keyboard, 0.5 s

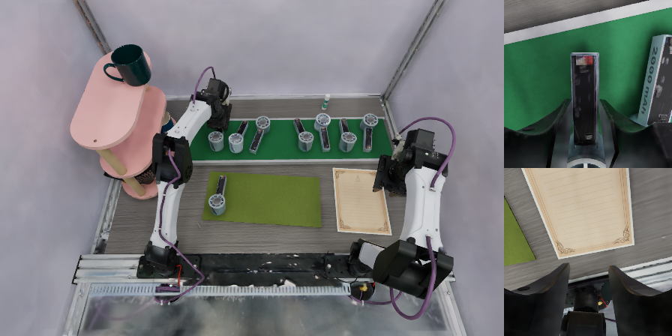R 393 781 363, 9 94 32, 96 0 -30, 43. L -141 894 697, 9 89 45, 98 0 -19, 29. Camera 966, -2 87 49, 100 2 0

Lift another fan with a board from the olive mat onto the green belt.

L> f10 z15
